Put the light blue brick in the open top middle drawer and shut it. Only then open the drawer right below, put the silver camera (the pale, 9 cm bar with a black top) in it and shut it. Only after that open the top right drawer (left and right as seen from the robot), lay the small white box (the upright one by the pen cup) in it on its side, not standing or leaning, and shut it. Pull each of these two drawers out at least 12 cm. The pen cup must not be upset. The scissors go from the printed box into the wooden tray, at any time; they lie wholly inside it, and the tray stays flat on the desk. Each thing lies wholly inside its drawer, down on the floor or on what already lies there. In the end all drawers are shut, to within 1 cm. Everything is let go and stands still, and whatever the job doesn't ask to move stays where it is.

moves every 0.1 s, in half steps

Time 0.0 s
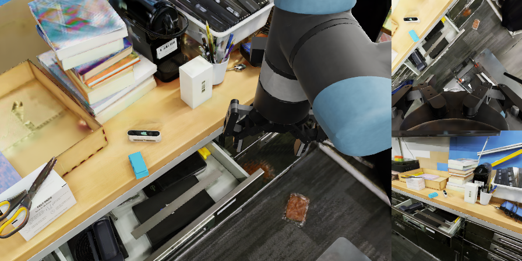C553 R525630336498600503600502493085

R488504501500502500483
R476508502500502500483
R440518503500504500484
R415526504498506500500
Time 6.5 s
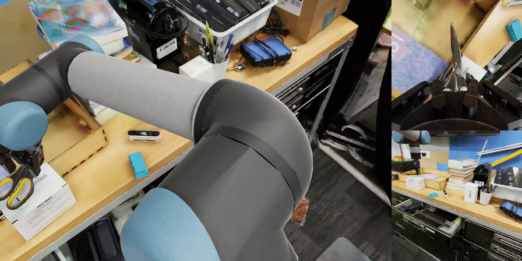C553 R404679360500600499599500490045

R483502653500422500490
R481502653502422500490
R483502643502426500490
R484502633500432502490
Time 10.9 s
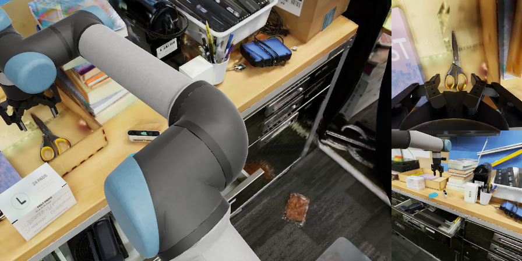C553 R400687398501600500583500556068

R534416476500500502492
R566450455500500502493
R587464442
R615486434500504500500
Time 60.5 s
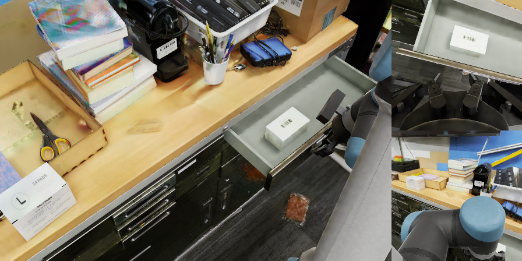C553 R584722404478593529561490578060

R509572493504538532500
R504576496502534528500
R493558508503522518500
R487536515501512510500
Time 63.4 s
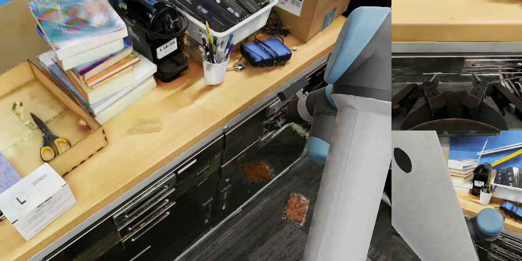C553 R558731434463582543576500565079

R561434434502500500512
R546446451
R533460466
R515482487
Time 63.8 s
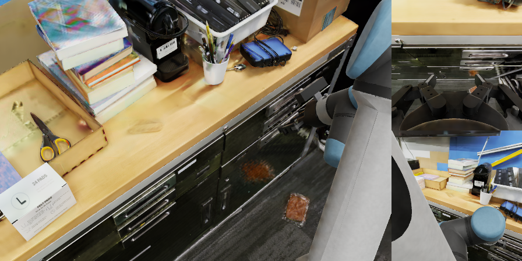C553 R565723425463582544576500565085

R508490495
R502498500
R502498498
R502498498
hold
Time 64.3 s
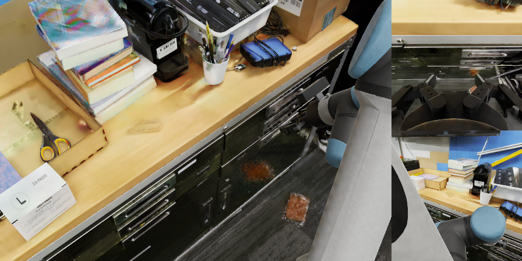C553 R566722425463582544576500565085

hold
hold
hold
hold
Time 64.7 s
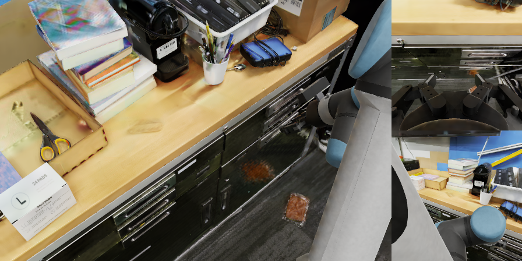C553 R566722425463582544576500565085

hold
hold
hold
hold
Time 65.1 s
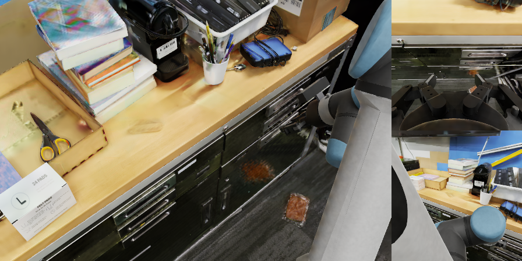C553 R566722425463582544576500565085

hold
hold
hold
hold
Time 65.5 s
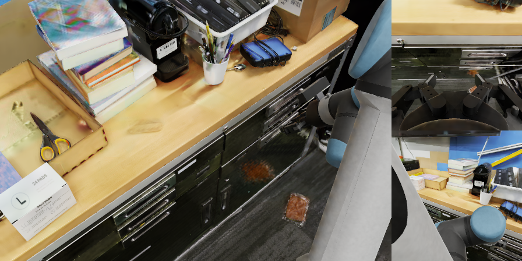C553 R566722425463582544576500565085

done
